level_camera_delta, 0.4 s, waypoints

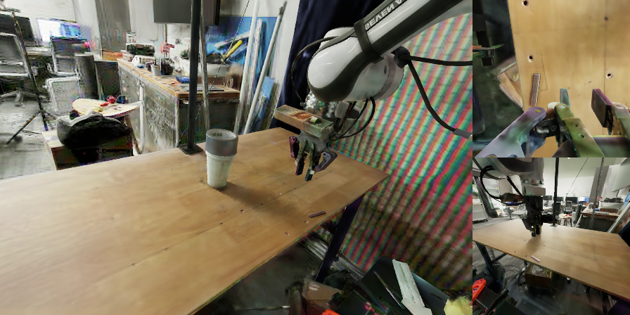R 219 298 541, -1 100 -2, -57 1 82, 27. Camera 411, 5 45 89, 99 -11 0

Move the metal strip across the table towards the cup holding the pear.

R561567472503512499499
